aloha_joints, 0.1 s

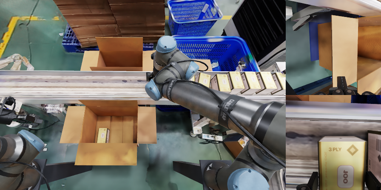R joints -47 -110 -106 -54 92 40, 498 -187 77, 0 0 -100, 5 -100 0, 75. L joints -33 -89 -145 -73 70 64, 271 478 29, 0 -67 -74, 0 -74 67, 0. Camera 99 -99 802, 40 0 -92, 1 -100 0
[-0.573, -1.545, -2.538, -1.272, 1.225, 1.116, 0.00, -0.819, -1.925, -1.858, -0.938, 1.598, 0.693, 0.85]

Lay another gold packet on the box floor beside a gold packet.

[-0.573, -1.545, -2.538, -1.272, 1.225, 1.116, 0.00, -0.819, -1.935, -1.864, -0.923, 1.598, 0.693, 0.85]
